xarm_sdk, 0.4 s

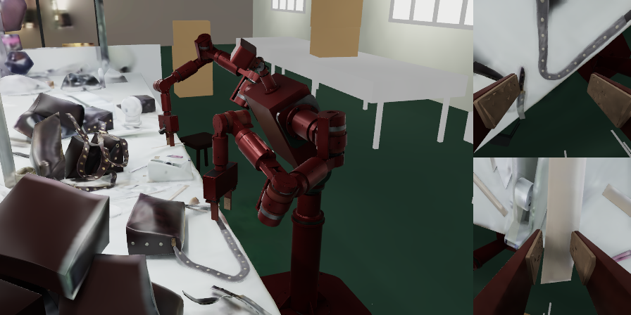R 496 -537 156, -3 15 -99, 25 -95 -16, 27. L 489 355 214, 0 0 -100, -70 -71 0, 74. Base. Head -22 60. Camera 828 1572 853, -29 -89 -34, -95 30 0
right.set_servo_cartesian([496.3, -537.4, 155.9, -171.0, -0.5, 14.9])
right.set_gripper_position(309)
left.set_servo_cartesian([488.9, 355.2, 214.3, 179.8, 0.1, -44.7])
left.set_gripper_position(848)
base.move(0.0, 0.0, 0.0)
head.move(-21.8, 60.1)

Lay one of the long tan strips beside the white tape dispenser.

right.set_servo_cartesian([486.7, -554.6, 152.5, -169.9, -0.2, 12.5])
right.set_gripper_position(185)
left.set_servo_cartesian([489.6, 354.3, 214.3, 179.8, 0.1, -44.7])
left.set_gripper_position(849)
base.move(0.0, 0.0, -0.3)
